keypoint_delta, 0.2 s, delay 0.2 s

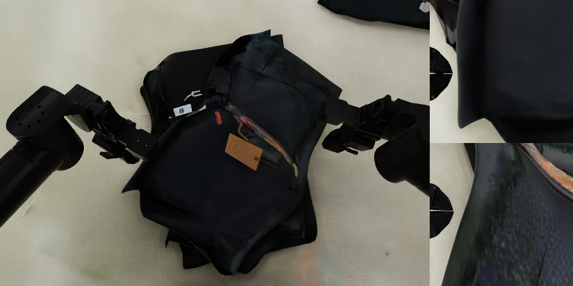R 302 767 295, -23 97 9, 23 -3 97, 0. L -208 752 256, 10 99 -9, -53 -2 -85, 0. Camera 836, 0 93 36, 100 0 0

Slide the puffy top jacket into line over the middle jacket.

R495498521502501503500500503 L501501482507498498505499499
